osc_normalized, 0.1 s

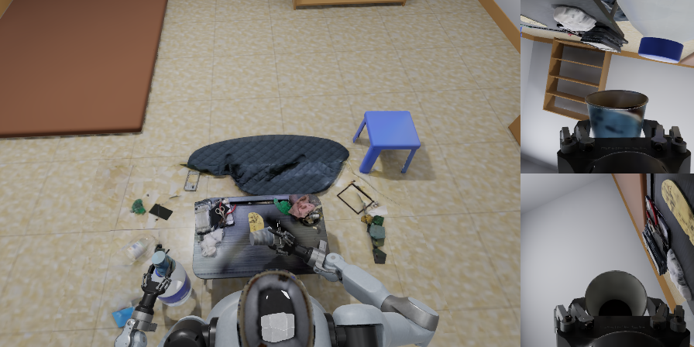R 417 -18 412, 44 89 10, -29 24 -92, 76. L 324 396 428, 96 -27 3, 27 94 -20, 67. Camera -91 25 1667, 55 -2 -84, -5 -100 -1

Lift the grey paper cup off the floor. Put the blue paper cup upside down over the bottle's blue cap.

[0.007, 0.077, -0.018, 0.050, 0.035, -0.020, -0.05, -0.001, 0.044, -0.054, 0.059, -0.061, 0.010, -0.03]
